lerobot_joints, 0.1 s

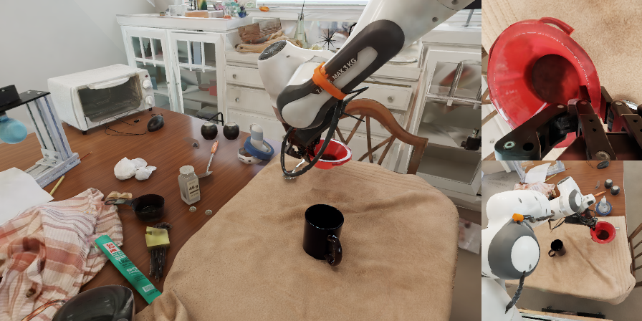R joints 16 37 -30 -102 -10 127 24, 597 -190 104, -20 -39 -90, 41 80 -44, 15. Camera 381 535 537, 45 -73 -52, -86 -52 -2
{"j1.pos": 16.2, "j2.pos": 37.4, "j3.pos": -29.6, "j4.pos": -102.0, "j5.pos": -9.7, "j6.pos": 126.8, "j7.pos": 23.9, "grip.pos": 17}

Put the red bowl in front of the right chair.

{"j1.pos": 15.1, "j2.pos": 36.3, "j3.pos": -29.8, "j4.pos": -108.5, "j5.pos": -9.1, "j6.pos": 132.1, "j7.pos": 25.7, "grip.pos": 0}
